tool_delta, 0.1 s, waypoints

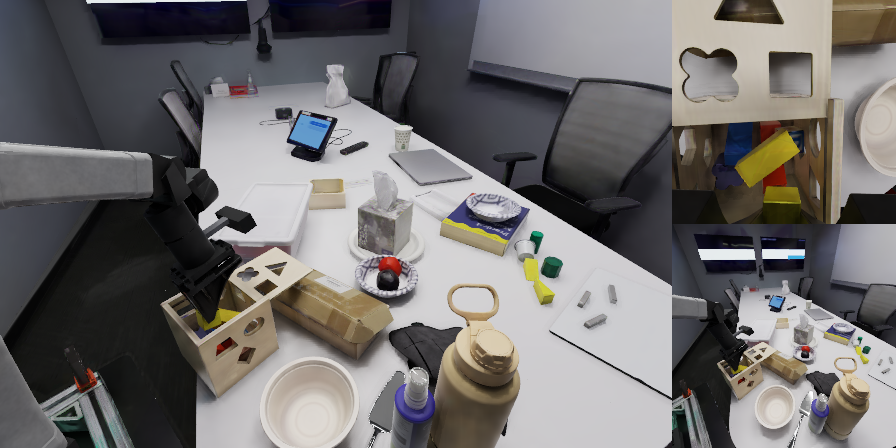R -241 417 401, 28 96 2, 69 -19 -70, 27. Camera 561, -2 52 85, 100 4 0

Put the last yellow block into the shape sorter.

R488505525493495500493
